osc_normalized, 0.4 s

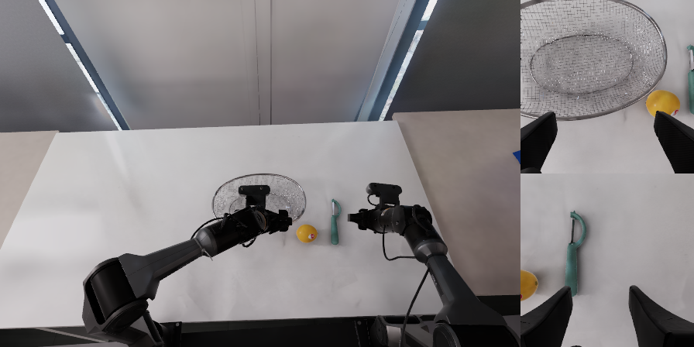R 275 -287 145, 42 5 -91, -8 -99 -9, 53. L 279 10 165, 48 -16 -87, -10 -99 12, 93. Camera -86 7 923, 56 1 -83, -1 -100 -2

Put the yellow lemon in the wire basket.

[0.008, -0.012, 0.007, 0.000, 0.000, 0.000, -0.04, -0.047, -0.265, -0.139, 0.062, 0.030, 0.040, -0.84]
